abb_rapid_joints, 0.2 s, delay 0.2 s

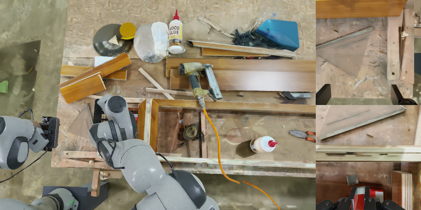R joints 42 13 -4 -133 21 150 -71, 423 40 108, 0 20 -98, 100 0 0, 14. L joints -15 -36 19 -165 2 132 88, 327 283 202, 1 -18 -98, -100 0 -1, 88. Camera 244 -185 1323, 21 1 -98, 3 -100 0
T_ROB_R: MoveAbsJ [41.8,12.8,-4.4,-133.1,20.9,150.3,-71.2], vmax, fine, tool0;
T_ROB_R: g_MoveTo 14.5;
T_ROB_L: MoveAbsJ [-15.4,-36.1,19.2,-165.2,2.0,131.8,88.1], vmax, fine, tool0;
T_ROB_L: g_MoveTo 88.1;

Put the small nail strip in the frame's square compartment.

T_ROB_R: MoveAbsJ [40.6,19.7,-2.3,-132.3,25.6,156.3,-75.7], vmax, fine, tool0;
T_ROB_R: g_MoveTo 0.0;
T_ROB_L: g_MoveTo 87.9;
